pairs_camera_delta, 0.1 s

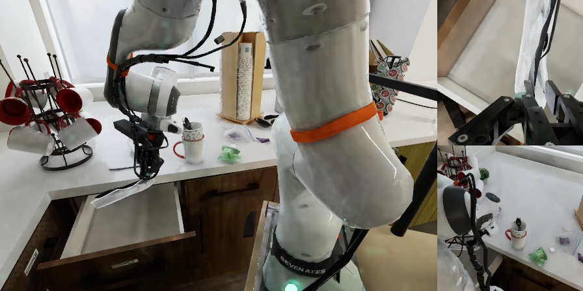R -243 103 734, -25 94 23, -73 -34 59, 20. Camera 802, 0 -88 -48

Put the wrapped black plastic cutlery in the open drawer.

position x=-5 y=+84 z=+20 rotation rx=-1.7 ry=+10.8 rz=+7.5 grip=-20
